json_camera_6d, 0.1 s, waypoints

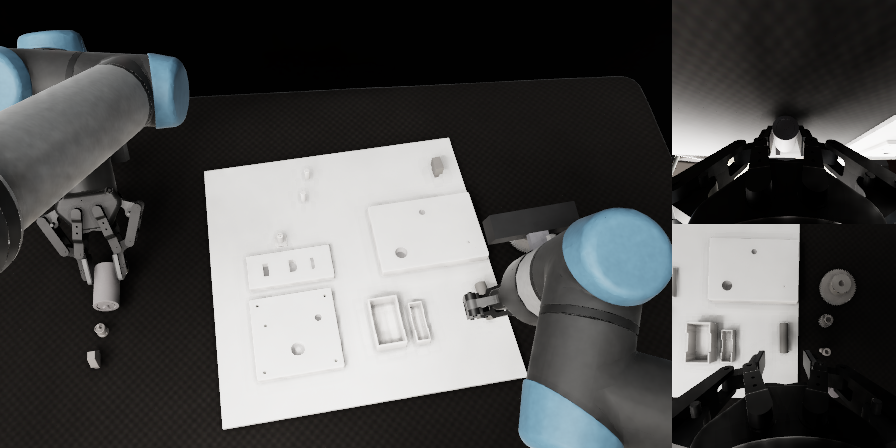R 204 99 739, -5 26 96, 98 -17 10, 49. L -312 59 813, 12 96 26, 99 -15 8, 30. Camera 760, 0 -50 -87
{"right": {"position": [0.204, 0.099, 0.739], "rotation": [-0.185, -0.950, 0.251, 0.982, -0.165, 0.096], "gripper": 0.049}, "left": {"position": [-0.312, 0.059, 0.813], "rotation": [-0.120, -0.245, 0.962, 0.985, -0.148, 0.085], "gripper": 0.030}}

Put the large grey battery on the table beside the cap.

{"right": {"position": [0.205, 0.099, 0.739], "rotation": [-0.187, -0.950, 0.251, 0.981, -0.170, 0.091], "gripper": 0.049}, "left": {"position": [-0.311, 0.058, 0.813], "rotation": [-0.119, -0.245, 0.962, 0.985, -0.149, 0.084], "gripper": 0.044}}
